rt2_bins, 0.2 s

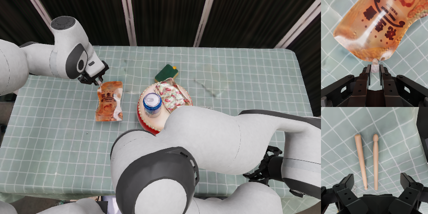R 193 -371 110, 23 36 -91, -85 53 0, 85. L 548 232 90, -2 -2 -100, -69 72 1, 15. Camera 123 -38 854, 36 -1 -93, 0 -100 1

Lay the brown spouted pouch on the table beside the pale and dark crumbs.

0 128 128 128 128 128 128 0 106 134 126 128 127 127 255
